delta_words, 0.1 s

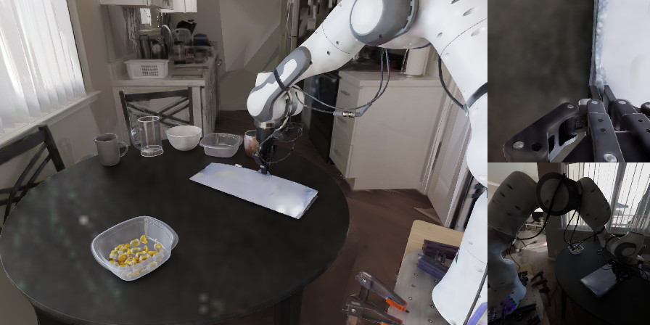R 79 477 1003, 0 100 0, -59 0 -81, 9. Camera 514, 0 41 91, 100 0 0

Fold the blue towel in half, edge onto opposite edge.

R right 1 up 1 near 1 open 31
